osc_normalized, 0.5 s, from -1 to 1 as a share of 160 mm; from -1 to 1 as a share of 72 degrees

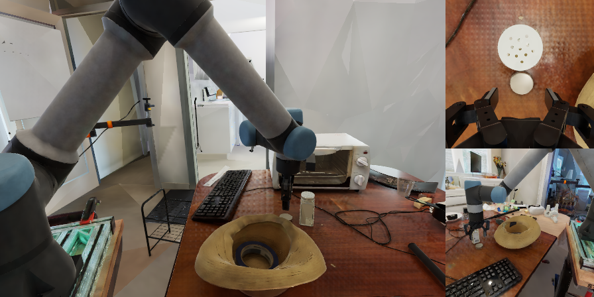R 623 218 73, -1 0 -100, -57 -82 0, 64. Camera 269 -379 455, 23 93 -28, 97 -25 -5

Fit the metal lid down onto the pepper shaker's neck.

[-0.003, 0.008, -0.307, 0.000, 0.000, 0.000, -0.50]
